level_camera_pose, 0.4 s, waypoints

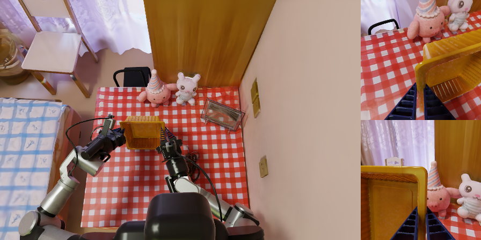R -87 1131 421, -35 -7 93, 93 4 36, 13. L -278 1125 417, 30 62 72, 94 -5 -34, 12. Camera 1334, -1 93 38, 100 1 0
R478783355465493593593504536013 L431781354530562572594495466012

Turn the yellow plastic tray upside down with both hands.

R479782354464502593593495536009 L431782352530537588594506465000
